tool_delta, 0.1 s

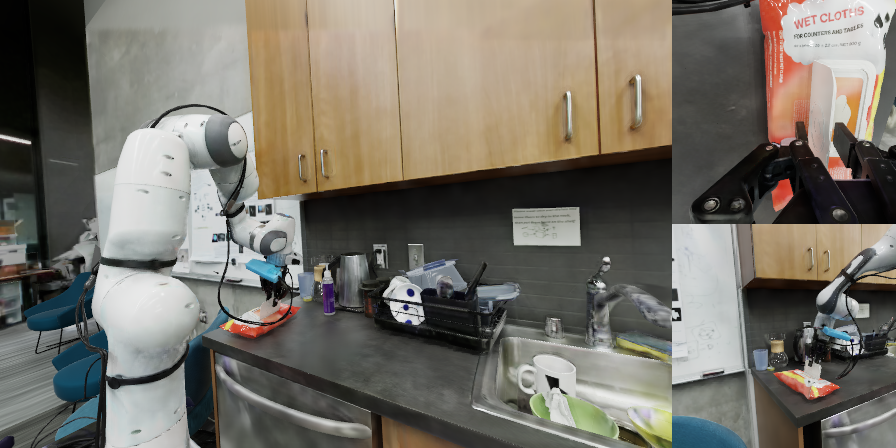R -261 297 1010, -25 94 22, -83 -33 45, 31. Camera 524, 0 2 100, 100 6 0

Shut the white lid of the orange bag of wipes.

R500518496501500499499
